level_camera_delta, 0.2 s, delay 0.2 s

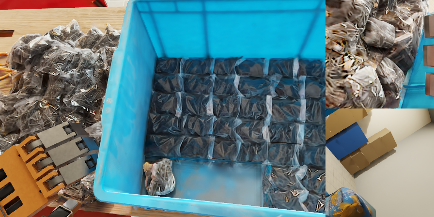R 338 635 -124, 14 37 92, -98 -4 17, 114, tips -129 -30 147, -226 -162 112, -204 -195 108, -175 -220 96. L -300 640 80, 1 99 12, 21 -12 97, 72, tips -134 54 133, -166 136 127, -141 164 126, -113 186 115. Camera 758, -16 92 36, 98 17 0

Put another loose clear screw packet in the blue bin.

R498501499500500500500i500500500m501501501r500500500 L497516509501500503490t500501499i509492501m509491502r508492501
